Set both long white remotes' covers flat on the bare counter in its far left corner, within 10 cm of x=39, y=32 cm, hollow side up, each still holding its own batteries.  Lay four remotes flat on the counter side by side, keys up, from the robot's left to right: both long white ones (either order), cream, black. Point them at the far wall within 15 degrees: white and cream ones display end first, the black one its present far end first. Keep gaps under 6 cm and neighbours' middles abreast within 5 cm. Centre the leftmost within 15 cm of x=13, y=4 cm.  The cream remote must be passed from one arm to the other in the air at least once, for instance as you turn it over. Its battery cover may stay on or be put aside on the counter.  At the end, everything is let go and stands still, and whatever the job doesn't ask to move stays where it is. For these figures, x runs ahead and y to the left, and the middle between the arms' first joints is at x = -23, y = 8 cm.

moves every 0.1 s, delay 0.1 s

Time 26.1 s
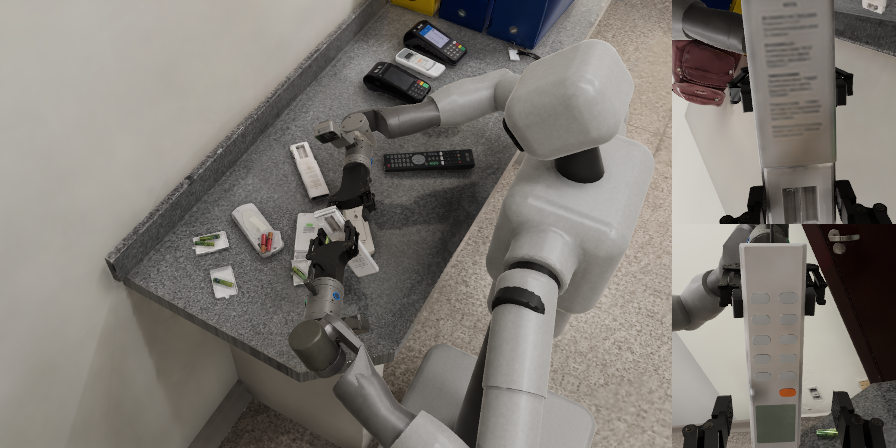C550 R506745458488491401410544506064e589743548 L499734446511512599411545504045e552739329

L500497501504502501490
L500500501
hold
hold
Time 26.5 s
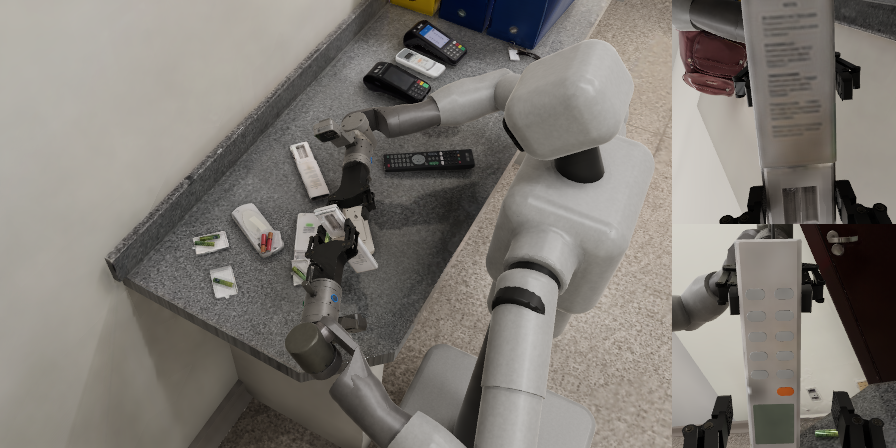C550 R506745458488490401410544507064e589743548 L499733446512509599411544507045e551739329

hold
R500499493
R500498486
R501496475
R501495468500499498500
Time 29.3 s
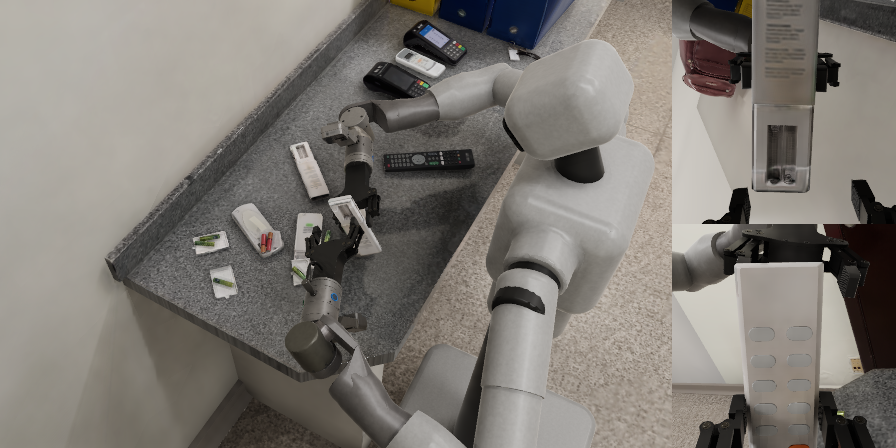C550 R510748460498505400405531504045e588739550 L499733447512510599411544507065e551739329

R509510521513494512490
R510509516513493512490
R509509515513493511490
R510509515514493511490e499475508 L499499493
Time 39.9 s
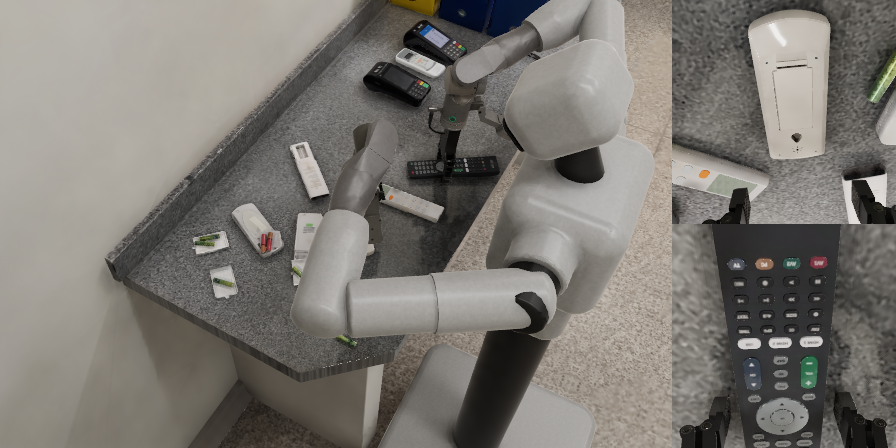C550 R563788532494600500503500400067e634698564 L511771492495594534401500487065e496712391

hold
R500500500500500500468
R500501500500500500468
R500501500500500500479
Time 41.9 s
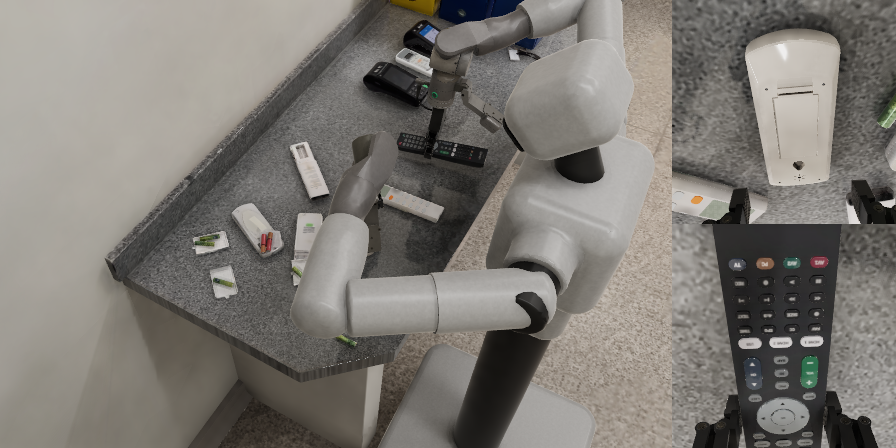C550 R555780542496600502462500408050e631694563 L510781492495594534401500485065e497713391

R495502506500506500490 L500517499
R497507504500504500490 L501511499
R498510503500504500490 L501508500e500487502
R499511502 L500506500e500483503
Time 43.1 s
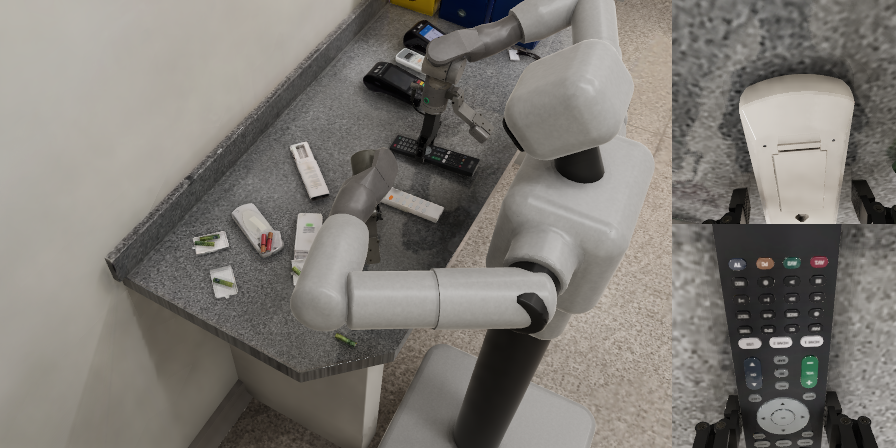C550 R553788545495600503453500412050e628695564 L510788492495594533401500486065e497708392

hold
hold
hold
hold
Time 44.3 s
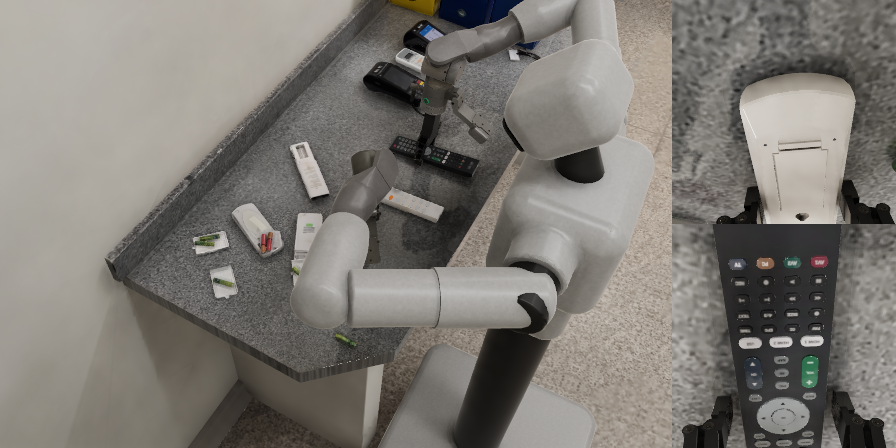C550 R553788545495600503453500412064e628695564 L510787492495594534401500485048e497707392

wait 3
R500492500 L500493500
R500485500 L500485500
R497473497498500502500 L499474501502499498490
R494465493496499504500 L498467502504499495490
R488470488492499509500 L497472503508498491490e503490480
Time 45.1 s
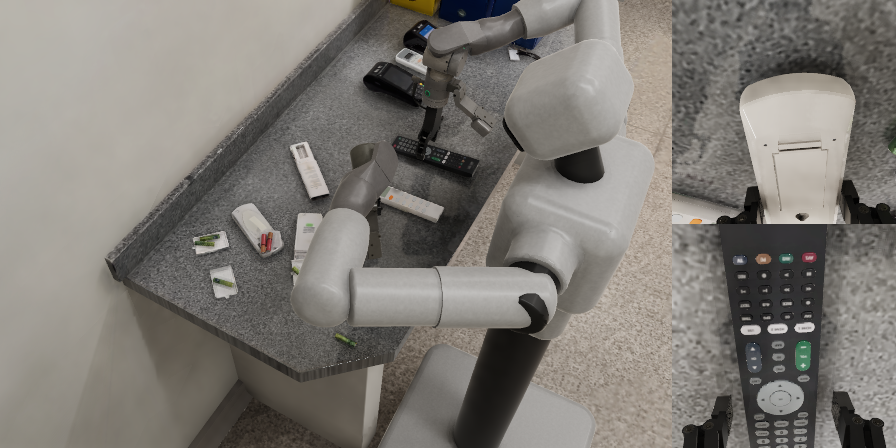C550 R553779543494600499453496412064e631695563 L511780491499594535401505485048e497705390

R485479483489499512500 L496479503510497488490e503497476
R486485480487499512500 L494485500510496486490
R486486478486498512500 L495486501511496485490
R486487478485498512500 L496487502511496485490
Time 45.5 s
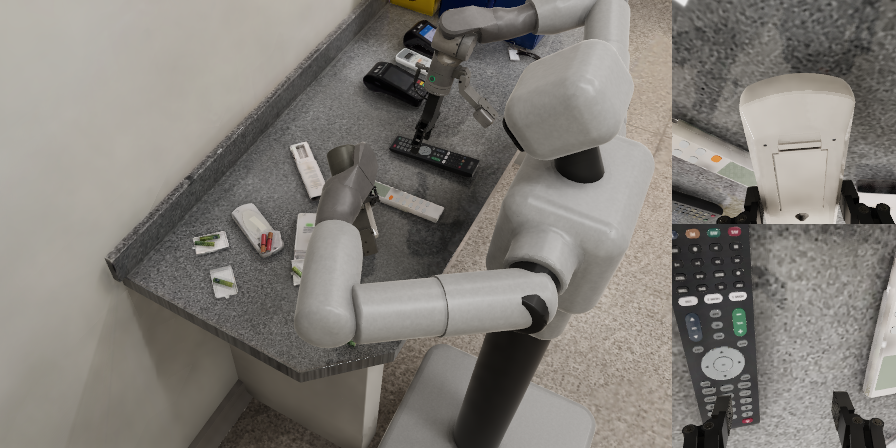C550 R547772535478596481458473414064e638698563 L511773492516586548405527484048e498705381

R487488478485499512500 L496487502511496485490
R487489479485499512500 L496487502511496485490
R487489478485498512500 L495488502511496484490e505507484
R488489478485498512500 L495488502511497484490e504506486
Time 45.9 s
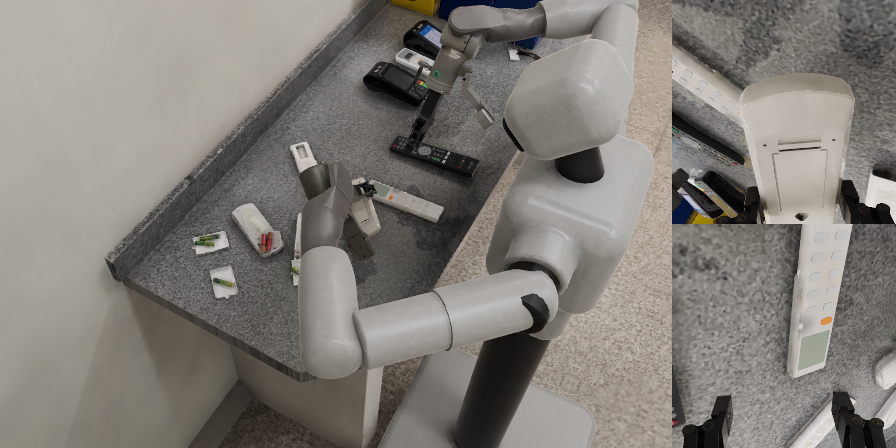C550 R541767526462583460467447422064e644702562 L512767494533572562415551486048e500711373

R488489479485499512500 L494489500511496485490
R488489479485499512500 L495489500511496485490
R487489479486499511500 L496488500511497485490
R487489479486499511500 L496488501510496485490
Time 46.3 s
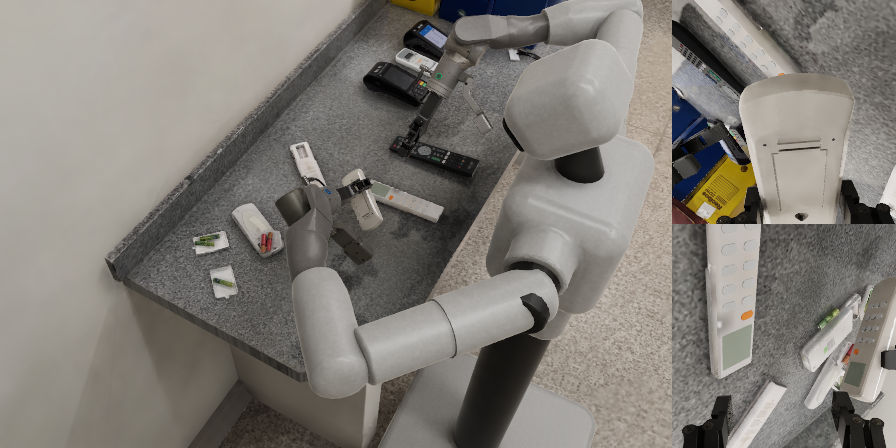C550 R535762517449565443481427434064e646705561 L511762494545552573429570493048e501715369

R488490479485499511500 L496489501510496485490
R489491478485498511500 L496488501511497485490
R488492478485498511500 L495488501511496485490
R488492478485498511500 L495488501511496484490
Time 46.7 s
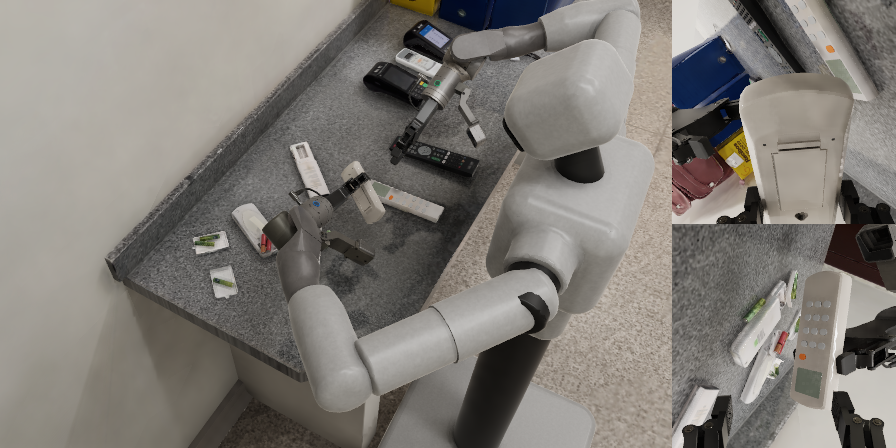C550 R529756508441540430497412452064e644706562 L510758495550530581446584502048e502719367

R490494480487498509500 L496489501510497486490
R494497487492499505500 L497494501506498491490
R495498489493499505500e491506502 L498493501505498492490
R494496489493499506500e490507502 L498491501506498492490
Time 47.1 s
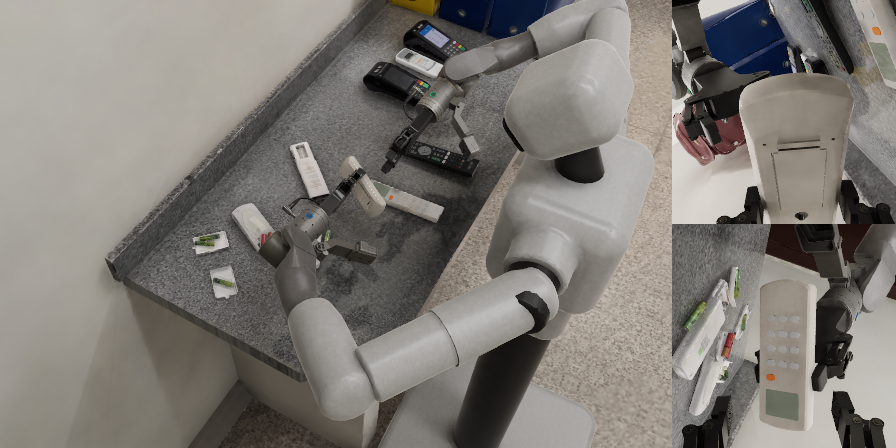C550 R526753502438523425509407465064e639706563 L510754495551513585461592509048e503723366

R495497489493499505500 L498493501506498493490
R496497491495499504500 L498495501504499494490
R496498494497500502500 L499496501503499496490
R497498495497500502500 L498493501505499494490
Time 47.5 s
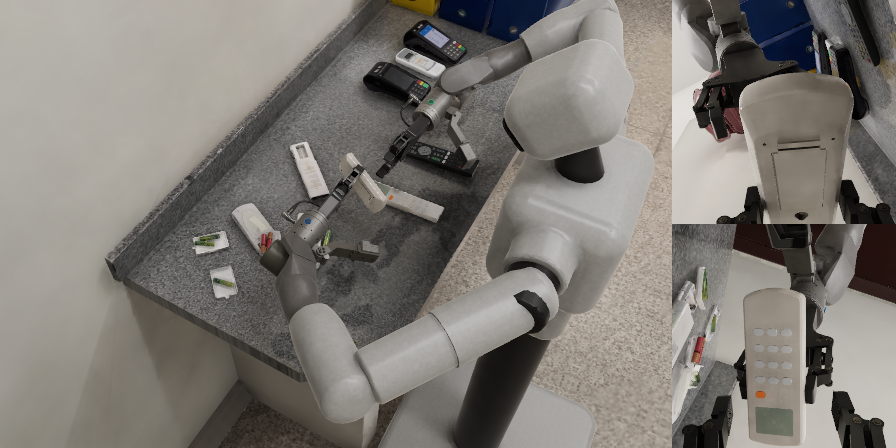C550 R524752499438513423514405472064e636708564 L509753495551504586468594514048e503726367

R497496494496499503500 L498490501507499491490
R497498494497499503500 L498492501507498491490
R498500497 L498494501505498493490
R499500499 L499495501504499494490
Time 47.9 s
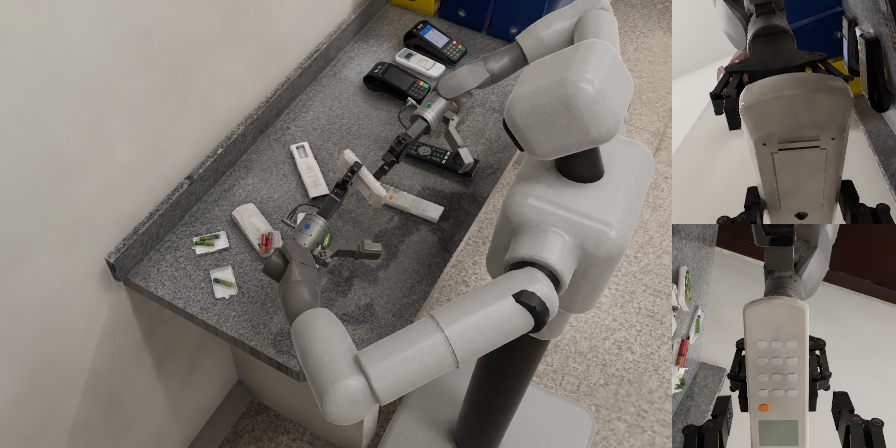C550 R523751497438508422518405476064e634708565 L509750495549491587479596521048e504728367

L498495501503499497490
L499498500
L498497500
L499497500
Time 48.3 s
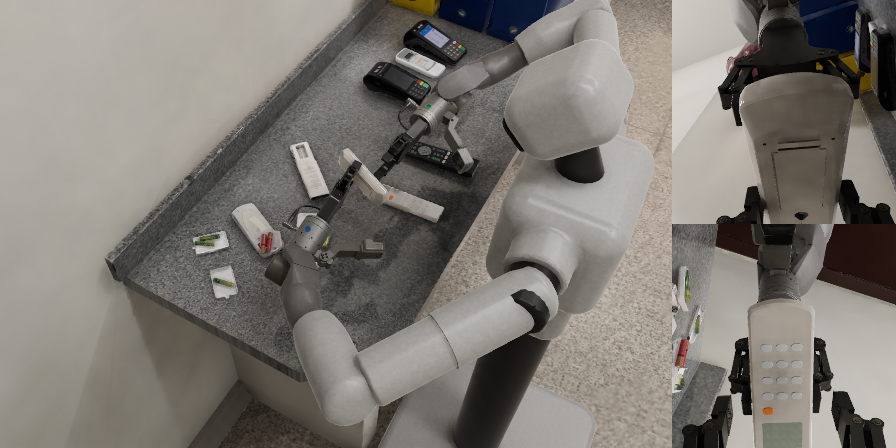C550 R523751497438508422518405476064e633708565 L509749496548488587482596523048e504729367

L498497500
L499498500
L499498500
hold
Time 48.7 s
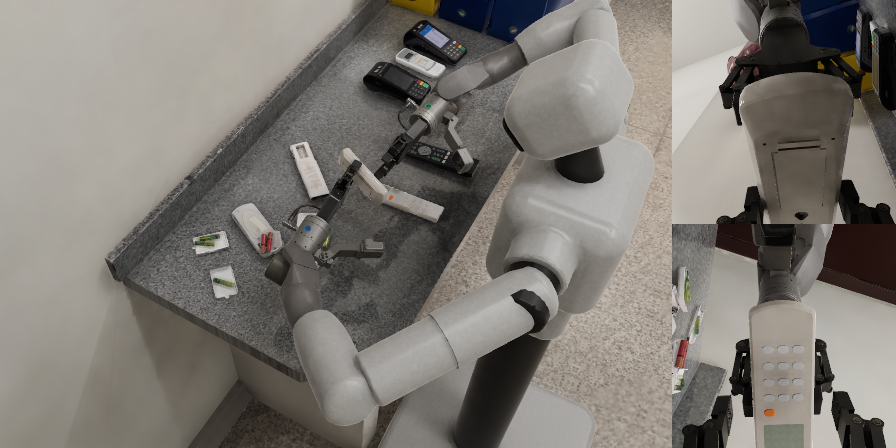C550 R523751497438508422518405476064e632708565 L509749496548488587482596523048e504729367

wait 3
R496500494
R493501489
R488501480
R484501474499500499500
R487501476
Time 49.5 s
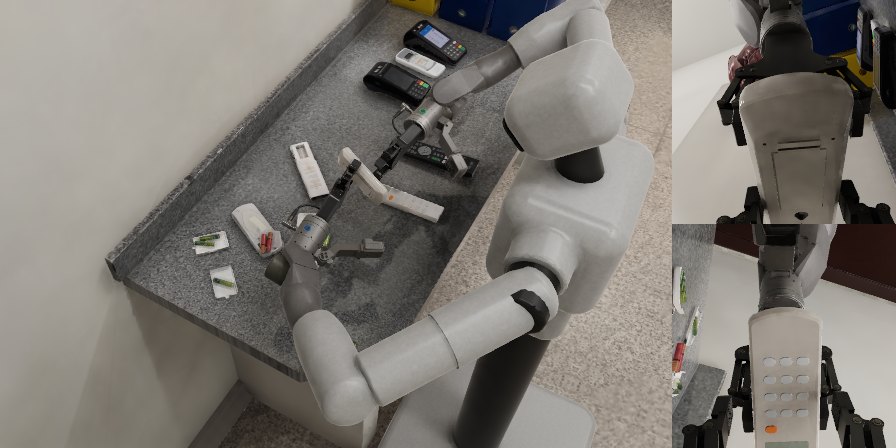C550 R517751491437508423517404476064e627709565 L509749496548488587482595524048e504729367

R492501482
R496501491500499500469
R500500496500499500469
R500500500500500500479
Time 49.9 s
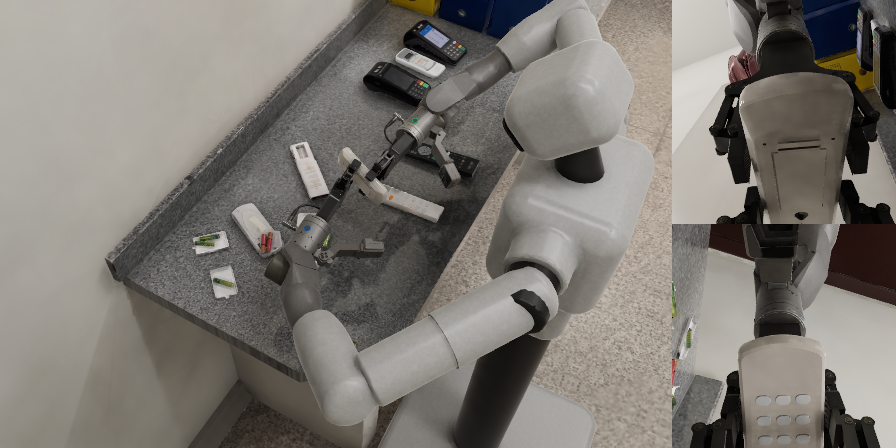C550 R515751487438508422517404476049e622709566 L509748496548488587482595524048e504729367

R501500500500500500485
R501500500500500500485
R501500500500500500485
L500501500500500500520
L500501500500500500520
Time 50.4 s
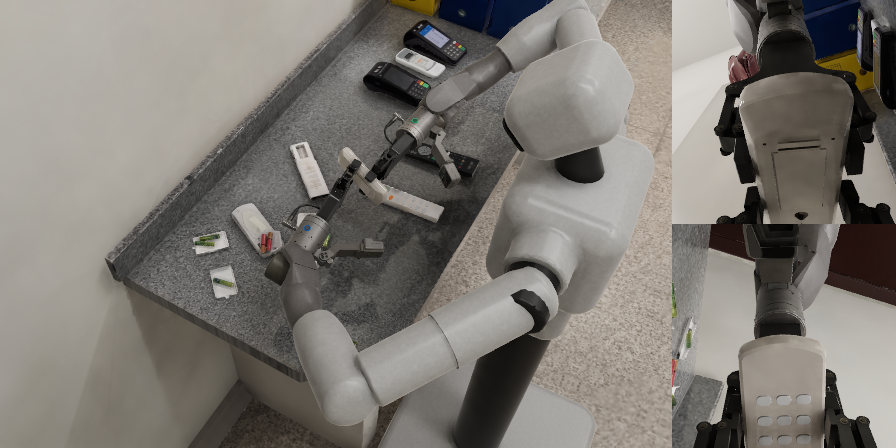C550 R515751487438508422517404476049e622709566 L509748496548488587482595524051e504729367

L500501500500500500516
hold
hold
hold
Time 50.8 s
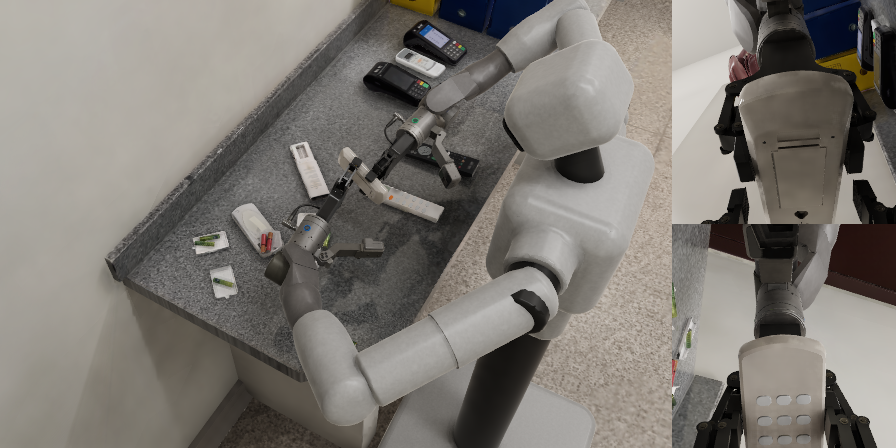C550 R515751487438508422517404476049e623709566 L509748496548488587482595524067e504729367

hold
R503500504 L496501493
R506501508501500499490 L493502485
R509503512504500495490 L486502475499499502500
R511504513507500493490 L483502470498498504500
R509502512507500494490 L483500473498497505500
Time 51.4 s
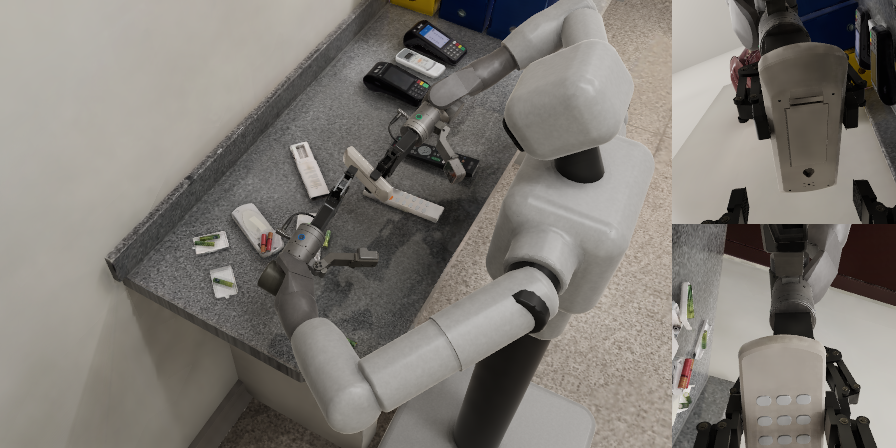C550 R519753490439517422511405471049e627708565 L504749487547489587479595523067e506727362

R509503511507500493490 L484496473498496508500
R510505511509500492490 L484493470498495511500
R509504510509500492490 L484491472498495511500
R508503510509500492490 L484490472498495512500
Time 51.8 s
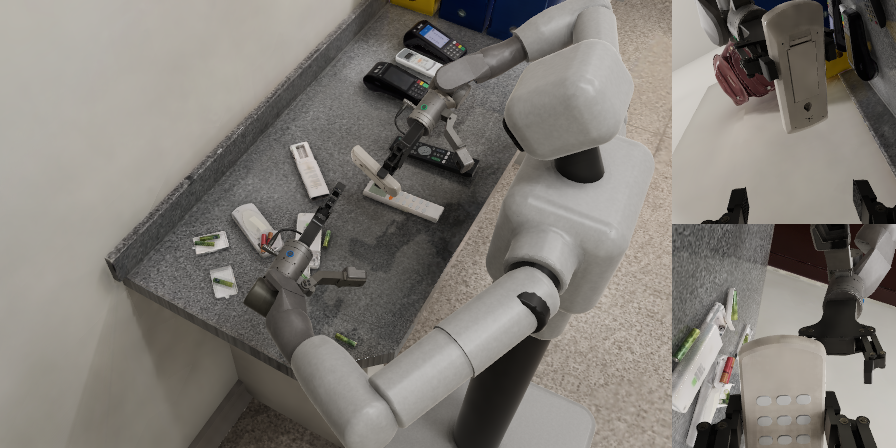C550 R523756495442533425499408460049e633706565 L497748476543498590465592518067e511722353

R509504511509499492490 L483489471498495513500
R508503510508499493490 L483489472498494511500
R508504510509500492490 L484489473498494511500
R510505511510500490490 L484491470498494513500
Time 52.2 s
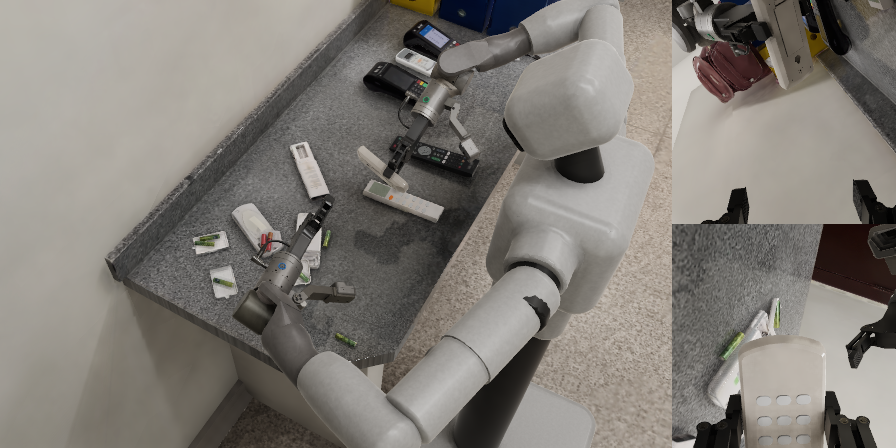C550 R528760499449550430487415449049e635704564 L491745465535508593449585512067e517718344

R508503509509500492490 L485491475498495511500
R509504511510499491490 L489492481499497508500
R513508513512499488490 L492493485499498507500
R513508515514499488490e493495501 L494495491499498504500
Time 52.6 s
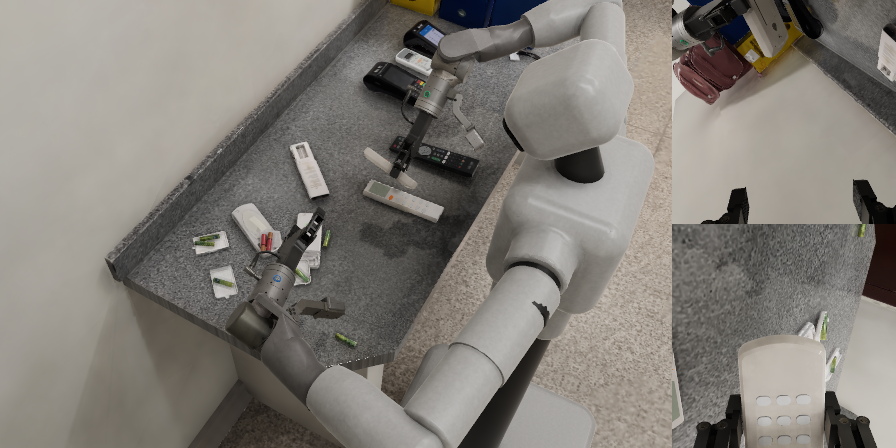C550 R533763504459568439474427437049e635701564 L486742456529515595437578507067e522716339

R513508515514499488490e491495501 L498497497
R513508513513499487490
R513509514514499487490
R513509515514499487490
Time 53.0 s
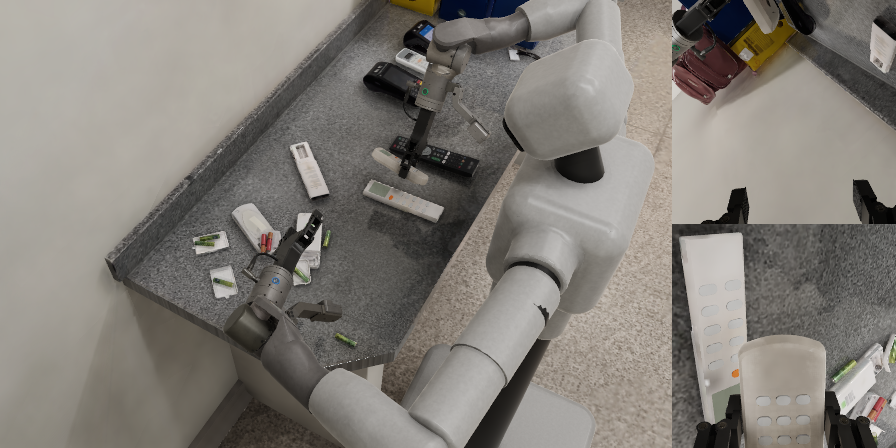C550 R540768510475585454462447424049e630698564 L485742455528515595436577506067e523715338

R513508515514499487490
R513509516514499487490
R513509515514499487490
R514510515514500486490
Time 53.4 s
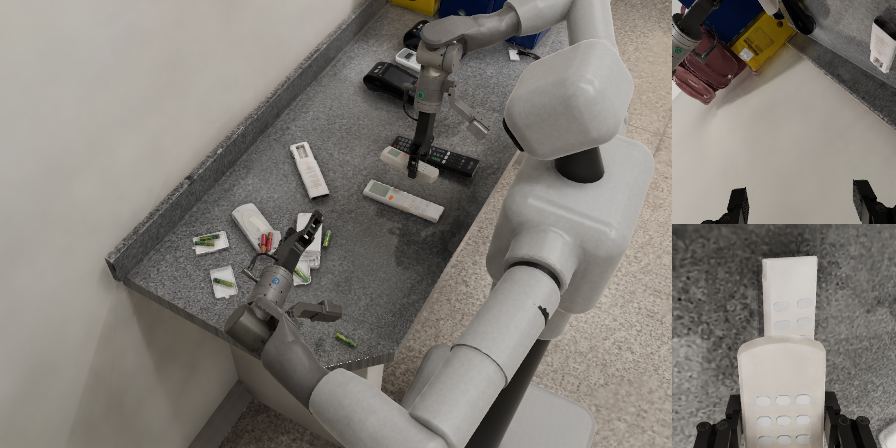C550 R546772516494596471455472415049e622691563 L485742455528515595436577506067e523715338

R514509516514499486490
R512513515513499488490
R510517513511500490490
R507512506506500493490
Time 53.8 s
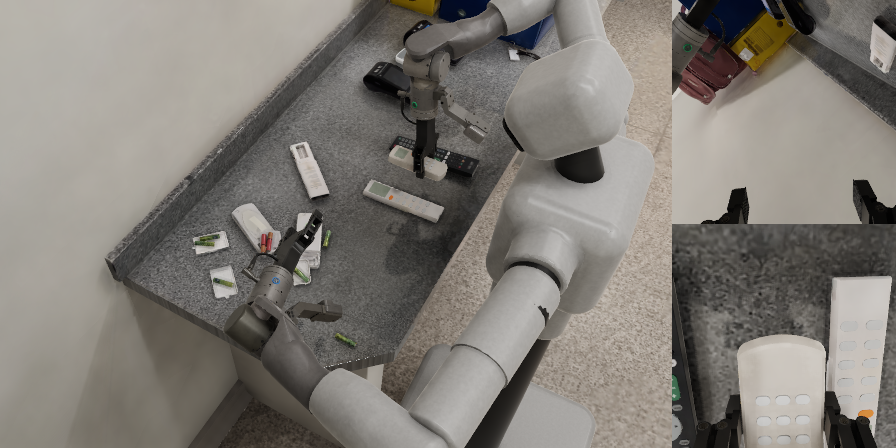C550 R551777522511599489453495412049e613686561 L485741455528515595436577506067e523715338

R504512502502500497490e488491494
R501514502501500499490e491493496
R502513504
R501511501501500499490
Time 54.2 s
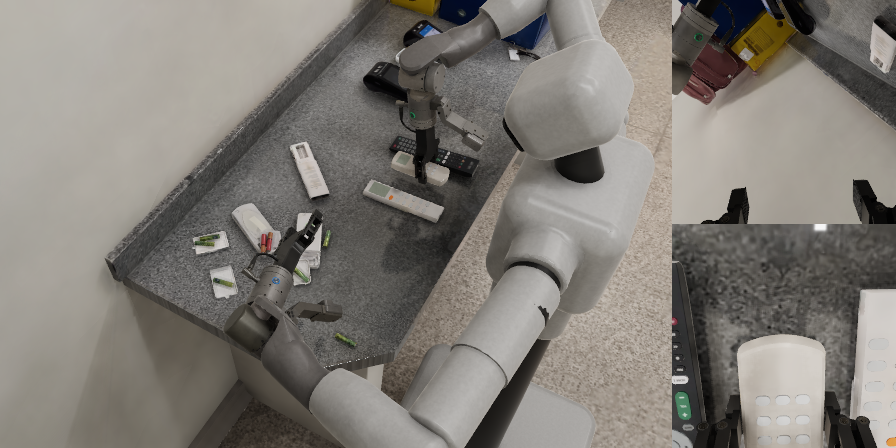C550 R552782523514599491453499412049e608685560 L485741455528515595436577506067e523715338

R501510500
R500509501501500499490
R500506501
R500505500
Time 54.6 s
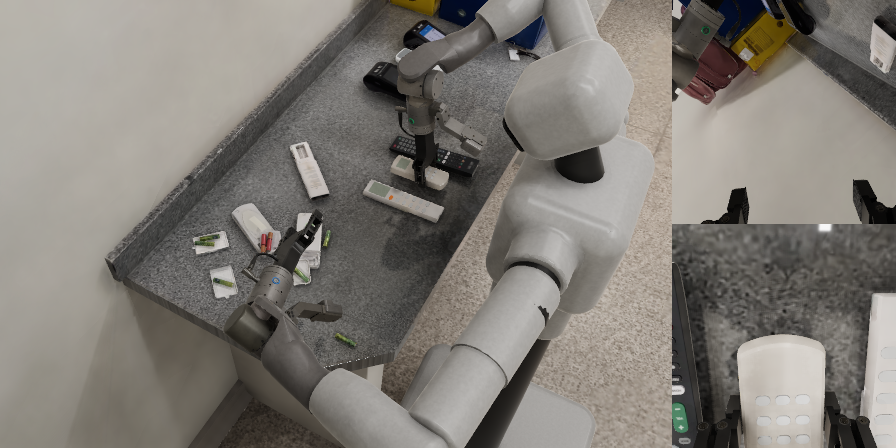C550 R553786523515599492453500412049e607686560 L485741455528515595436577506067e523715338

R500506500
R500508500
R500505500
hold
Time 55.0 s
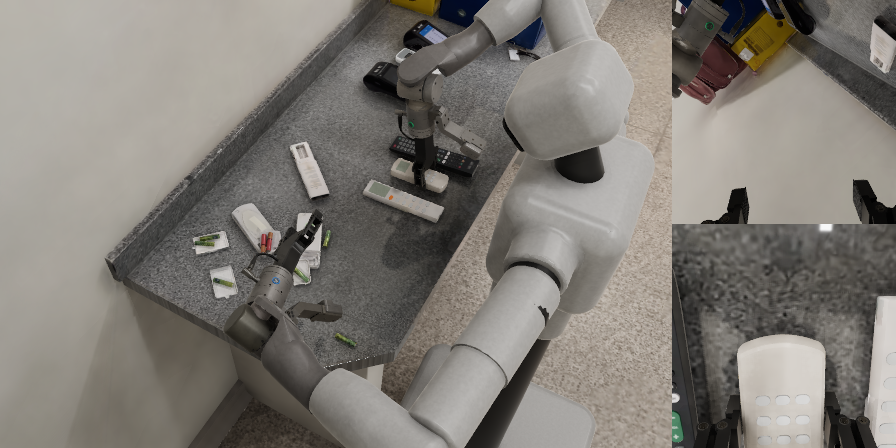C550 R553788523515599492453500412049e606686560 L485741455528515595436577506067e523715338

hold
hold
R500500501500500500515
R500500501500500500515
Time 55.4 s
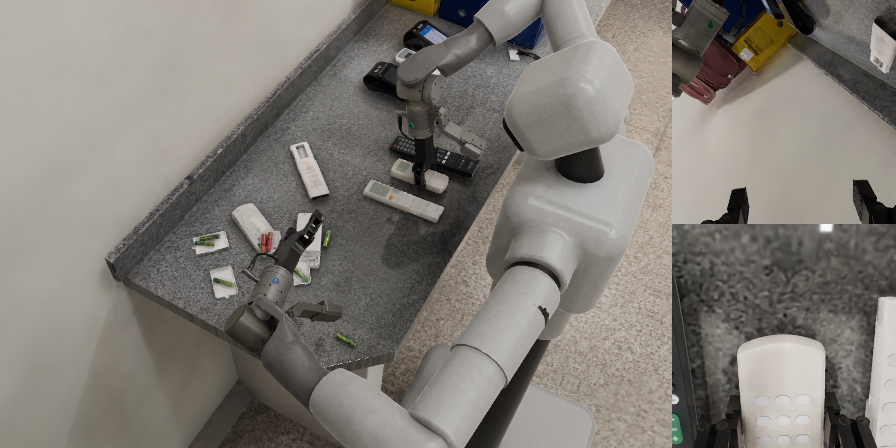C550 R553788523515599492453500412050e606687560 L485741455528515595436577506067e523715338

R500500500500500500512
hold
hold
hold
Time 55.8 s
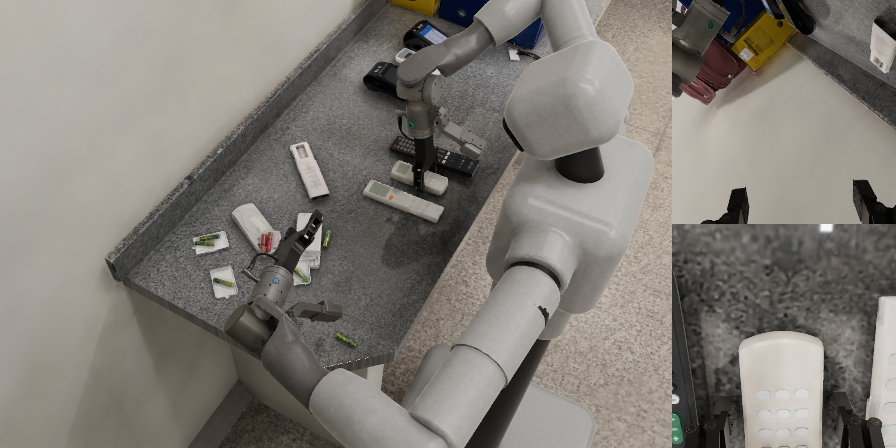C550 R553788523515599492453500412062e606686560 L485741455528515595436577506067e523715338

hold
R500493500
R500486500
R492475502501502501500
R485468503502504502500
R472476505504507504500
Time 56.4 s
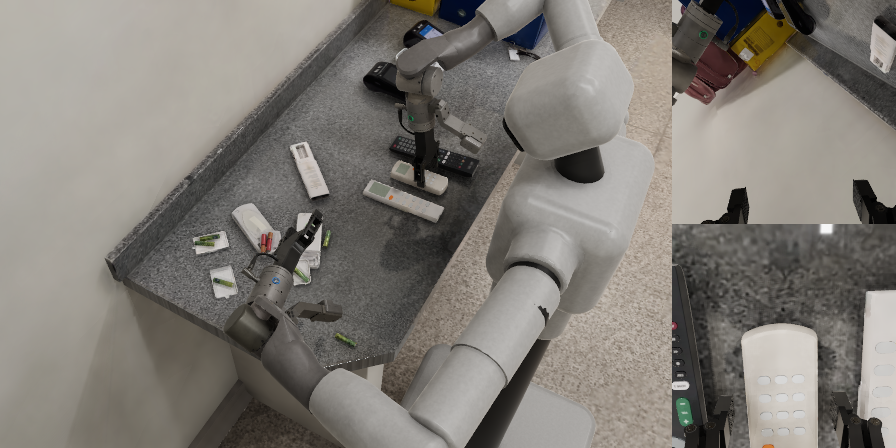C550 R551780523515599492450501413062e606683559 L485741455528515595436577506067e523715338

R464486507505510505500
R469492506505509504500
R469495506505509504500
R466497505505510504500
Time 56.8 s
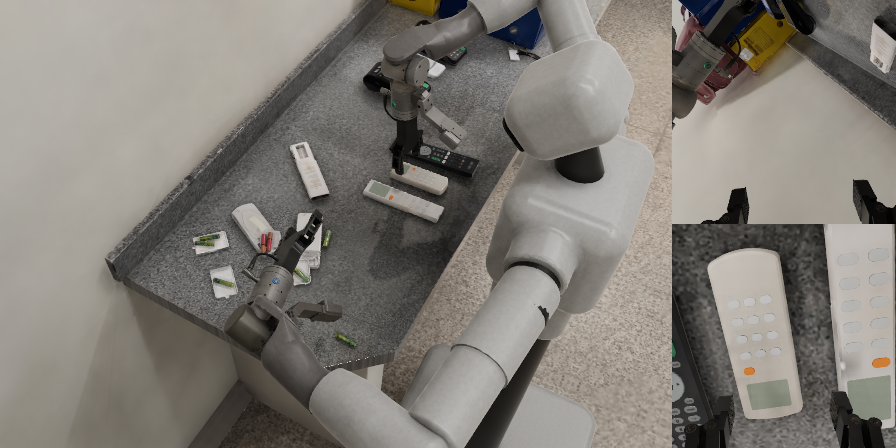C550 R538776526508600498438503421062e600679555 L485741455528515595436577506067e523715338

R464497505504510504500e477492486
R464497505504510504500e476493485
R464497508506511504500
R464498507505510504500
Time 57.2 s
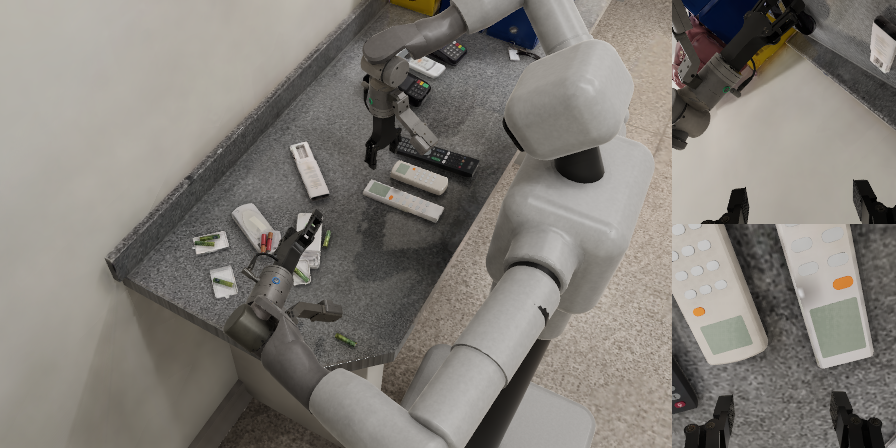C550 R523774529503600504427505432062e591678550 L485741455528515595436577506067e523715338

R464498505505510504500
R464498505505511504500
R465498504505510504500
R465498505504510504500
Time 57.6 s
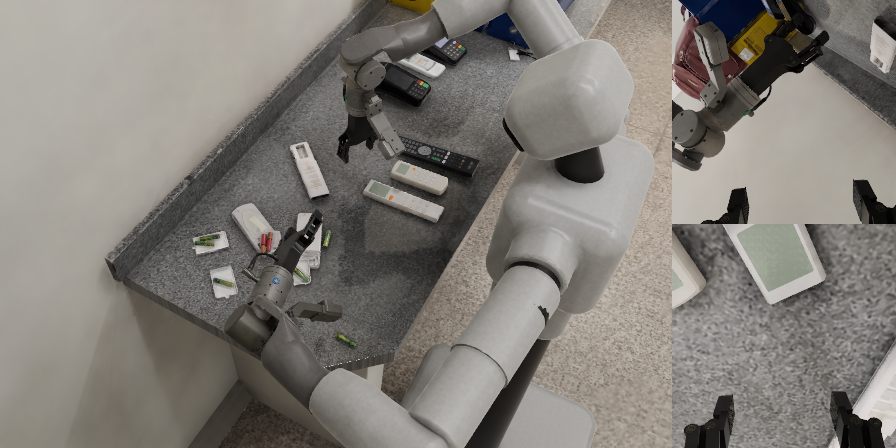C550 R509774532498599511417505445062e582678544 L485741455528515595436577506067e523715338

R464497505504511504500
R464497506505511504500
R479499502503506503500
R483500501502505502500
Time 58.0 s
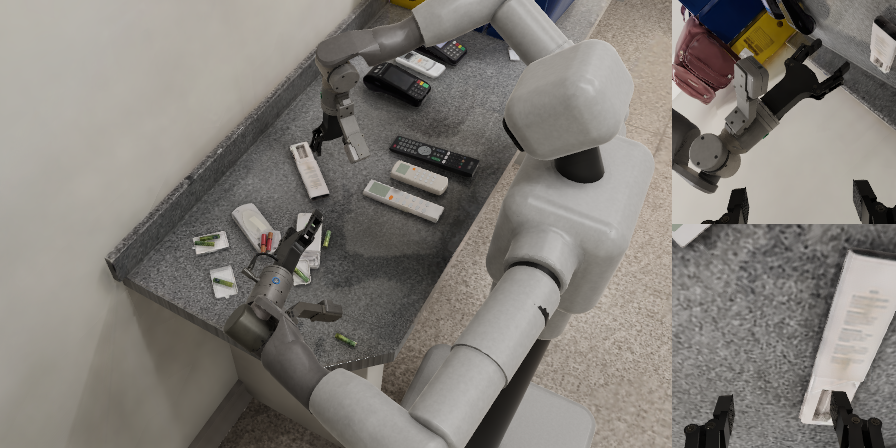C550 R497773535495598518410503456062e573681538 L485741455528515595436577506067e523715338

R480499502502506502500e486503485
R479499501502506502500e485503484
R483499503503505502500
R487500503502504501500
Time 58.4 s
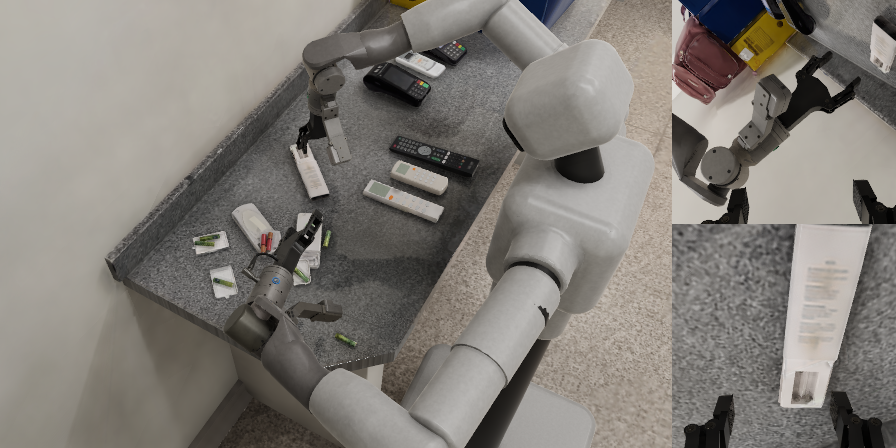C550 R489772536493597521407501464062e569682534 L485741455528515595436577506067e523715338

R491500501501503501500
R493501501501502501500
R493501500501502501500
R493500501501502501500
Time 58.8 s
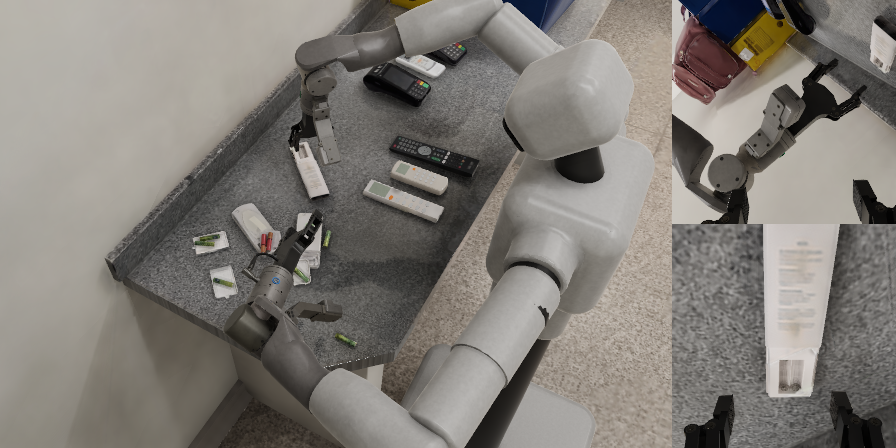C550 R486772537492597523406500467062e566684531 L485741455528515595436577506067e523715338

R493500501501503500500
R493500501
R496501500
hold
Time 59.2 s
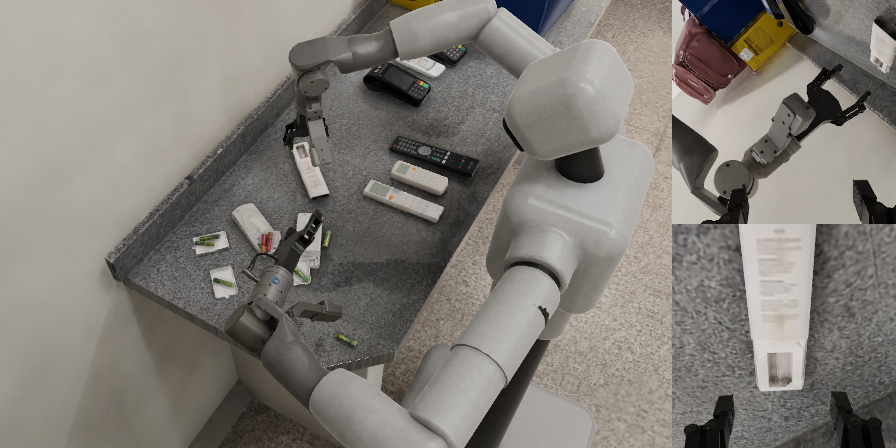C550 R483771537493597525405500469062e564685529 L485741455528515595436577506067e523715338

hold
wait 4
R500512500500501501500
R500522501
R502518502
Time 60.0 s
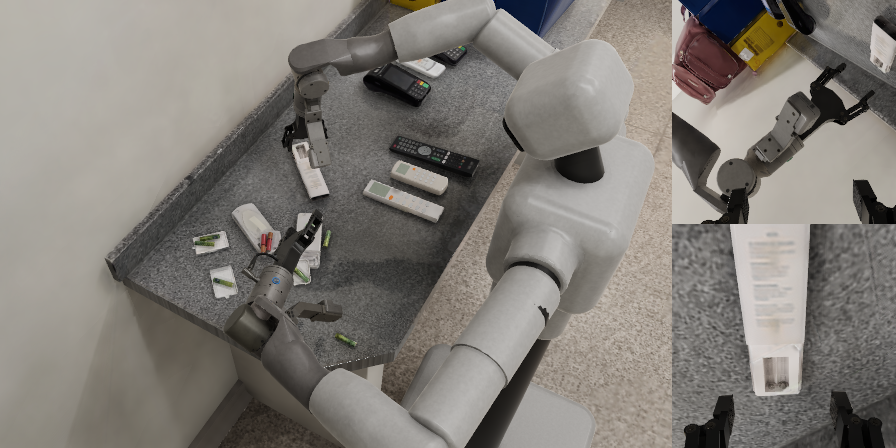C550 R483776537492597524405500470062e564687529 L485741455528515595436577506067e523715338

R501515503
R499516502
R500517502
R500514502e498513504
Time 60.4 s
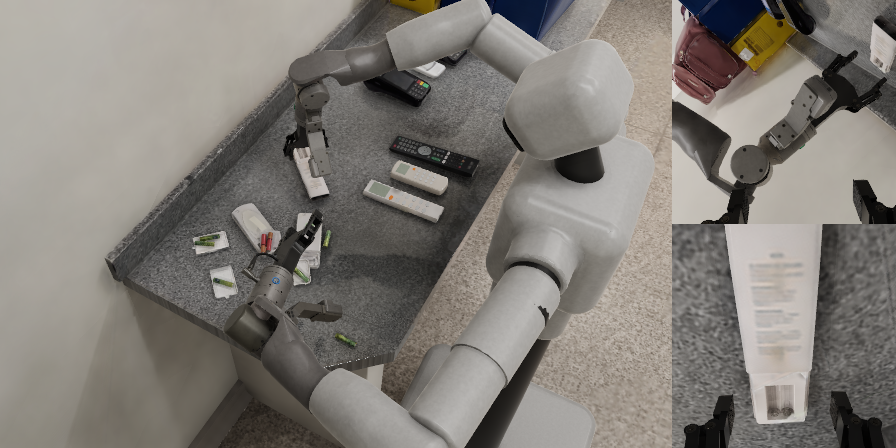C550 R483782537492597524405500470062e563690530 L485741455528515595436577506067e523715338

R500511502e499512505
R501510499
R500506500
R500505501
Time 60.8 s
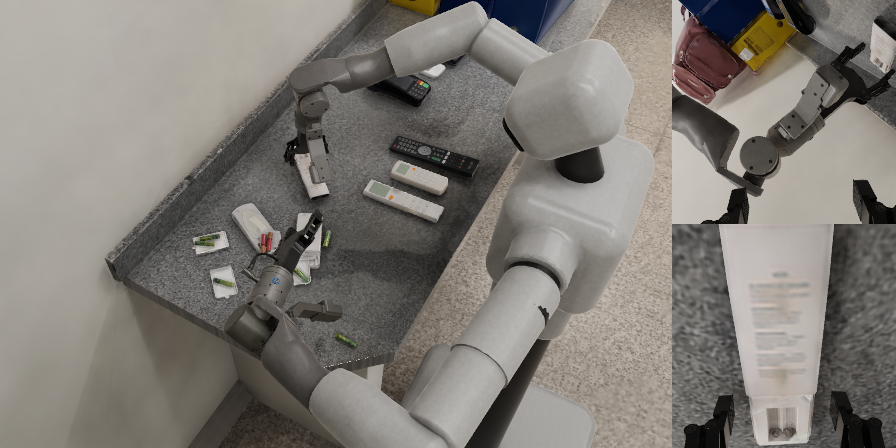C550 R483786538493597525405500470062e562693531 L485741455528515595436577506067e523715338

R499506501
R500507501
R500505501
R500503501
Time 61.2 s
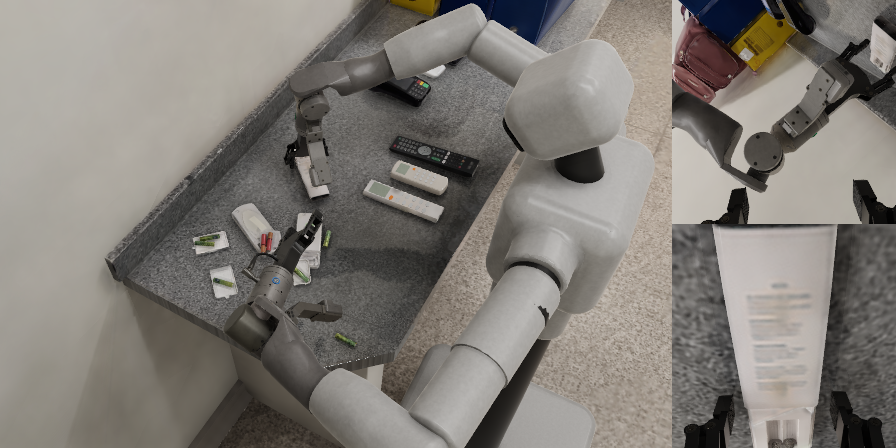C550 R483788538492597524405500470062e562695531 L485741455528515595436577506067e523715338

hold
hold
hold
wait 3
R500500501500500500469 L502499501501500503500
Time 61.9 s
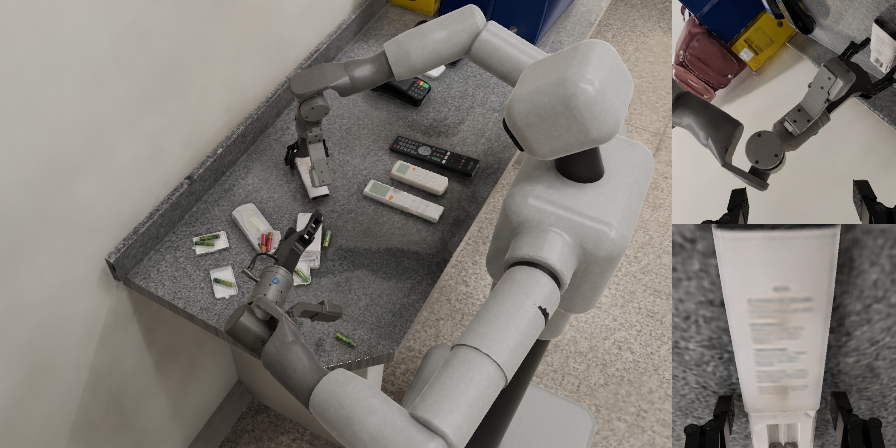C550 R483788538492597525405500470062e562695531 L485741455528515595436577506067e523715338

R500500500500500500469 L504499503501501506500
R500500500500500500479 L509498505502502511500
R500500500500500500487 L513496508503503516500
R500500500500500500487 L515495509503504518500
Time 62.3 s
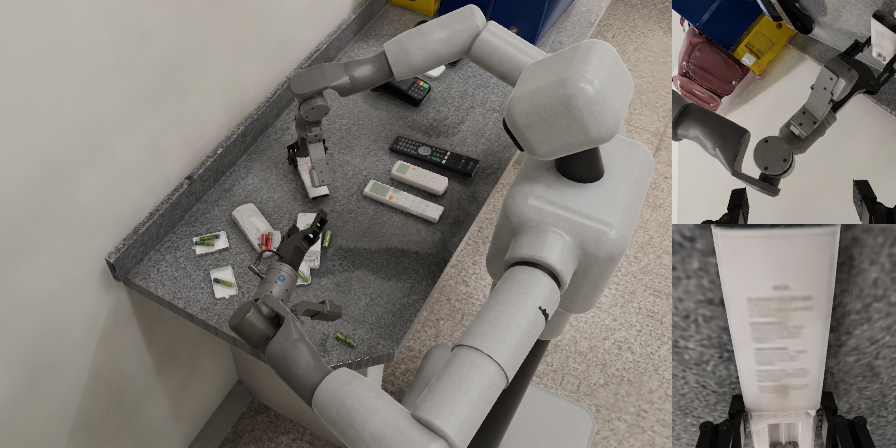C550 R483788538492597525404500470045e562695531 L488741457528517595426566510067e524715337

R500500500500500500487 L515495509503504519500
R500492500 L515495509503504519500
R500484500 L516495509503504518500
R500473495497501499490 L515495509504504518500
